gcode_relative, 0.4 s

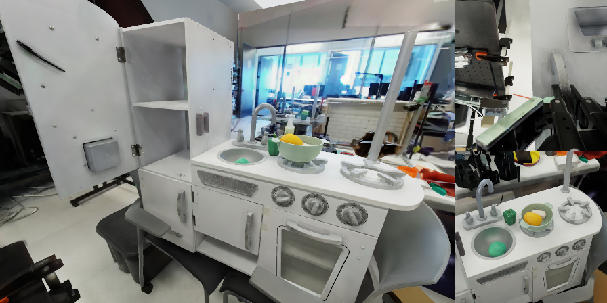R 457 384 167, 8 -53 -85, 99 11 3, 13. Camera 349 -269 209, 77 55 -32, 59 -81 2

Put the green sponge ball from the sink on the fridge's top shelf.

G91 G1 X0.2 Y0.0 Z0.0 A0.3 B-0.1 C-0.2 S48.3
